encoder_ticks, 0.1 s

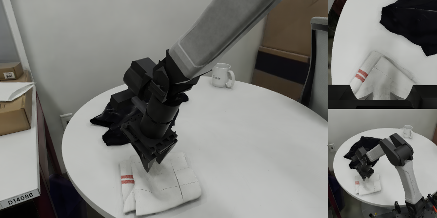R joints 36 119 69 -15 0 0, 339 243 46, 35 25 -90, 58 -81 0, 36. Camera -54 298 406, 86 -17 -47, -20 -98 0
2453,3397,2836,1876,2047,2046,36

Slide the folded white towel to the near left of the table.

2453,3397,2836,1876,2047,2046,58
